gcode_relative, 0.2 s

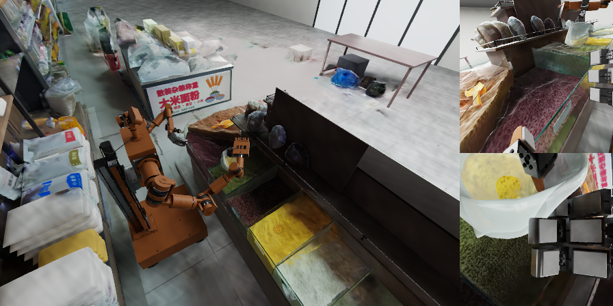R 681 -137 293, -7 10 -99, -100 -8 6, 0, tips -139 -61 121, -120 -80 111, -70 -81 93, -51 -106 83. L 430 437 202, 93 2 -38, 14 -95 29, 121, tips -132 38 143, -216 178 107, -191 209 105, -161 233 94. Base. Head 0 41. Camera 25 -1209 1517, 35 63 -69, 87 -49 0

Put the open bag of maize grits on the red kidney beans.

T1 G91 G1 X5.6 Y-10.6 Z2.6 A1.0 B-0.2 C-1.4 S0.0
M100 (base) 0.0 0.0 0.1
